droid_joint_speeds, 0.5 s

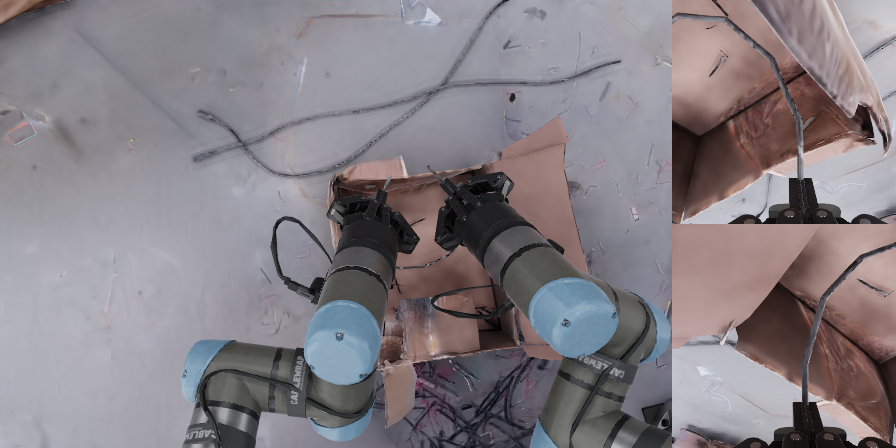R joints -37 -92 -127 -20 69 -166, 502 -89 184, 56 18 -81, -50 85 -15, 3. L joints -112 -99 -117 -21 86 200, 514 13 190, 49 -24 -84, 64 75 16, 3. Camera 464 15 1062, 4 8 -100, -27 -96 -8

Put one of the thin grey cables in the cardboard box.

[-0.03, -0.17, 0.19, -0.52, 0.20, -0.49, 1.00, -0.14, -0.27, 0.47, -0.97, 0.24, 0.48, 1.00]
